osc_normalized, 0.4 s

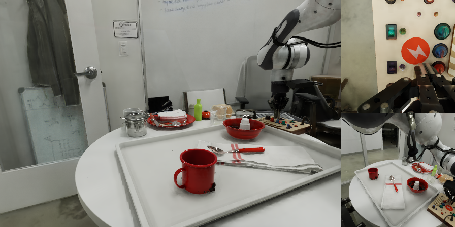R 653 -366 53, -1 2 -100, 3 100 2, 0. Camera 129 483 311, 85 -46 -26, -48 -88 -3

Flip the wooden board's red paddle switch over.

[0.002, 0.034, -0.001, 0.000, 0.000, 0.000, 1.00]
